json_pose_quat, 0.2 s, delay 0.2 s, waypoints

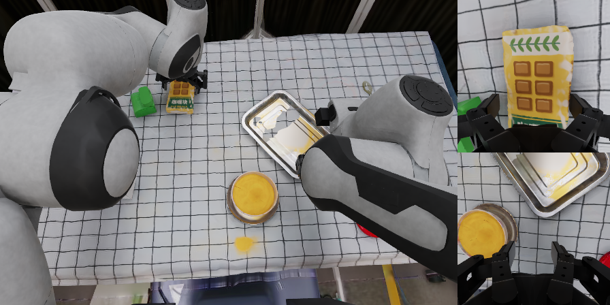R 360 -194 149, 2 15 -99, 4 -99 -15, 46. L 676 135 27, 1 20 -98, -8 -98 -20, 85. Camera 158 4 779, 38 -1 -93, -3 -100 0
{"right": {"position": [0.360, -0.194, 0.149], "rotation": [0.077, -0.997, -0.018, -0.011], "gripper": 0.046}, "left": {"position": [0.676, 0.135, 0.027], "rotation": [0.101, -0.994, 0.042, -0.002], "gripper": 0.085}}

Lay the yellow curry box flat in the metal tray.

{"right": {"position": [0.347, -0.273, 0.164], "rotation": [0.033, -0.996, 0.088, -0.002]}, "left": {"position": [0.680, 0.140, 0.019], "rotation": [0.020, -0.999, 0.039, 0.002]}}
